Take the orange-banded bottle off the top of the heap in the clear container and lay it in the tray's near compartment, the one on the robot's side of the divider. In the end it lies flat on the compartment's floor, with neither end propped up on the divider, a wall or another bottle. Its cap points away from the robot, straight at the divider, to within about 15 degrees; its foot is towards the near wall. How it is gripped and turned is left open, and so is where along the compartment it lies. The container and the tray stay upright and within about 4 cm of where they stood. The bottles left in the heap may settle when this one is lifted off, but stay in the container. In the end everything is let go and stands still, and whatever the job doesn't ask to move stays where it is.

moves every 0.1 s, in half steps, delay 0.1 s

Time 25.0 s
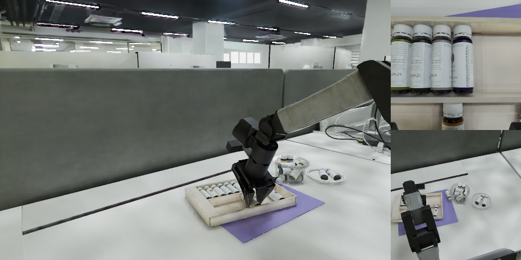C513 R547593407489590542593495536035

R463322545532498525516
R450298561542498533516
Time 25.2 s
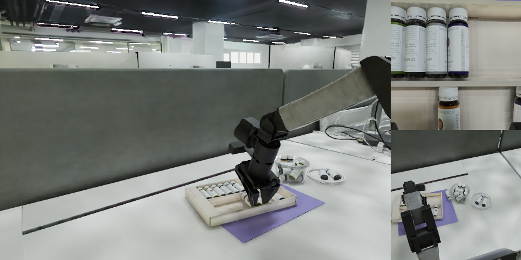C513 R549591405491592539593494536044

R457292538540500530523
R470300513532500525514
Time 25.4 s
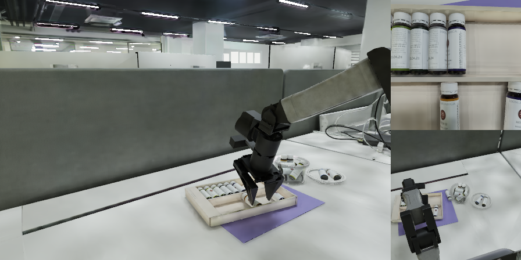C513 R549585405490591540593494536056

R484326491525500519515
R489354478520500514505
